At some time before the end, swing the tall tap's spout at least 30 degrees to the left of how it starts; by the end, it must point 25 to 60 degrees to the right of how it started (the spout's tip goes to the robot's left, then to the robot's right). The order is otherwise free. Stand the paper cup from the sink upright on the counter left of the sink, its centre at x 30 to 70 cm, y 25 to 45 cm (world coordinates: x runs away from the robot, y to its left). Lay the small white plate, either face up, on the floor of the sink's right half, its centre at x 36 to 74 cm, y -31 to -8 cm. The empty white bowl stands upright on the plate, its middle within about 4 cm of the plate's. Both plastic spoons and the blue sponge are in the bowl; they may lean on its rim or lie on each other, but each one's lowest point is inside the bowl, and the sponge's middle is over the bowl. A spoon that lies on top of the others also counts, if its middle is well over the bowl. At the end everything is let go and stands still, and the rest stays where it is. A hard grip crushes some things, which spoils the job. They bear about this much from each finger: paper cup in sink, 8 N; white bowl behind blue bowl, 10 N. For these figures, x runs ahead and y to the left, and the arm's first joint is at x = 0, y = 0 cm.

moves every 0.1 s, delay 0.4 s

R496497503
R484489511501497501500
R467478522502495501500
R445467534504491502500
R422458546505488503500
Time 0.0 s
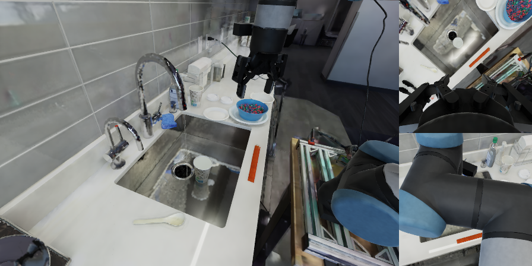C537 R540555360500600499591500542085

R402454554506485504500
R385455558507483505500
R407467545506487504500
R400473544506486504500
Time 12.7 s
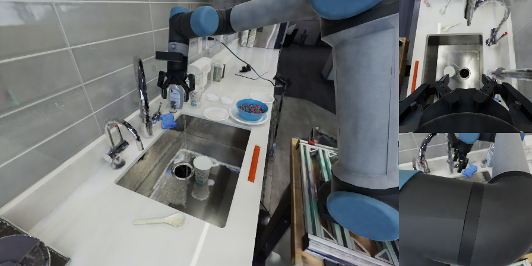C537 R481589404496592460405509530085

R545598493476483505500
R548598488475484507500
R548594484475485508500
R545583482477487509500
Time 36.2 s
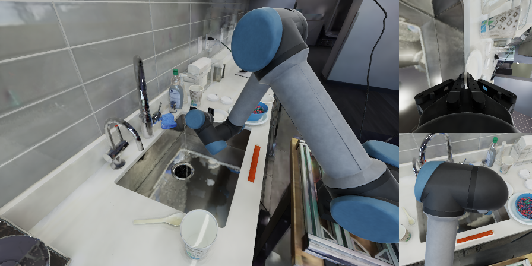C537 R522632447531553579520415549006

R497489492
R498493495
R499496498
R500498499
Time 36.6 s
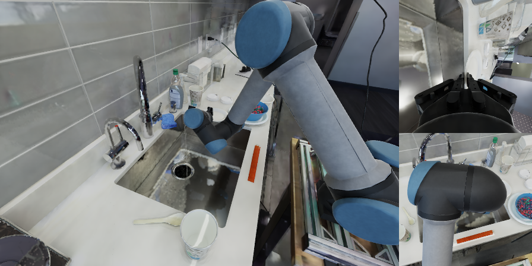C537 R521629444531553579520415549006

hold
hold
hold
hold
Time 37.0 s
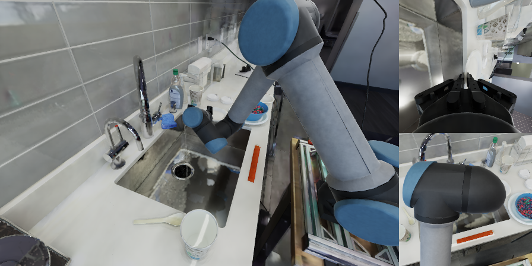C537 R520627442531553579520415549006

R492503487503500500494
R477510458509501500494
R463515429516500500494
R461516421519500501494
R469513436515499501494
R480509457511499501494
R489506476506499501494
R495504489
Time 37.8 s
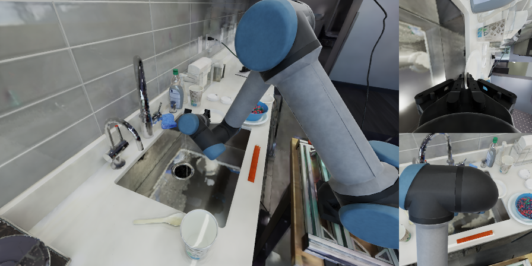C537 R515629432532546583520411542006

R498503495
R499503498
R500503499
R500502500
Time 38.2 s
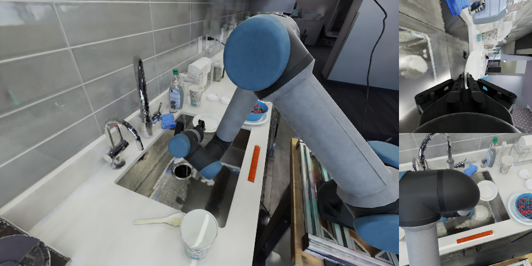C537 R510630421531539587520408534006

hold
hold
hold
hold
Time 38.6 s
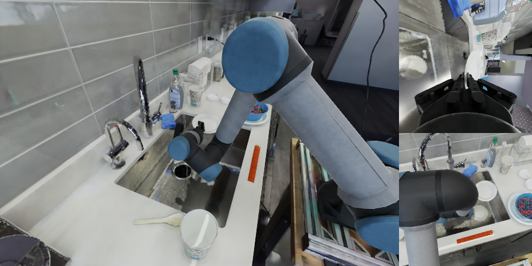C537 R510631421530538587521408533006

R499524499494501501494
R501579491481504504494
R508630476468510507494
R509619477470510506494
R515614470471512506494
R513577477480510503495
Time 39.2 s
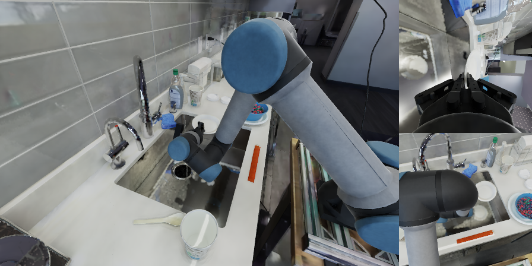C537 R509634420530541586521409536006

R510549484487507502495
R506527490493504501495
R504513495496502500495
R502506498
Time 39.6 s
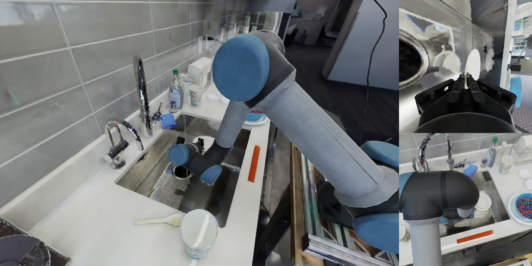C537 R511663415534562571529422555005

R502503499
R502502500
hold
hold
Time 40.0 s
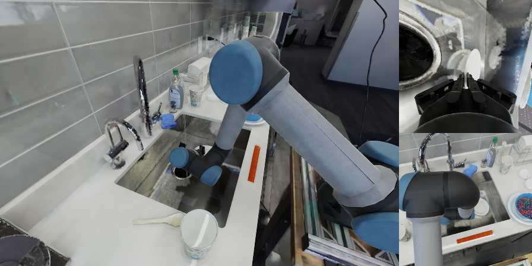C537 R512669413535566566532425558005

hold
hold
hold
R498495496501500500524
